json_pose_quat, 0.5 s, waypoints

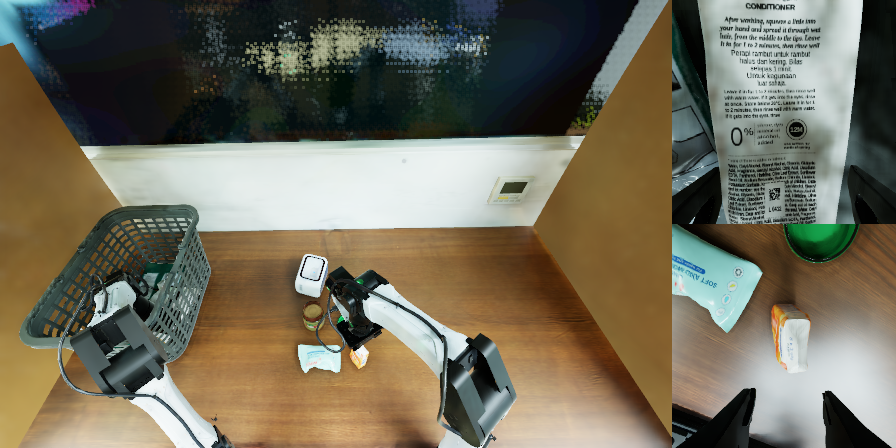R 255 -56 136, -1 -1 -100, 51 -86 0, 35. L 337 515 51, 12 -7 -99, -21 -98 4, 75. Camera -48 -7 894, 69 1 -73, 0 -100 -2
{"right": {"position": [0.255, -0.056, 0.136], "rotation": [0.002, 0.964, 0.266, -0.004], "gripper": 0.035}, "left": {"position": [0.337, 0.515, 0.051], "rotation": [0.029, 0.992, -0.106, 0.062], "gripper": 0.075}}

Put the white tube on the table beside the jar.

{"right": {"rotation": [0.001, 0.964, 0.267, -0.003], "gripper": 0.037}, "left": {"position": [0.336, 0.515, 0.054], "rotation": [0.025, 0.992, -0.106, 0.062], "gripper": 0.040}}
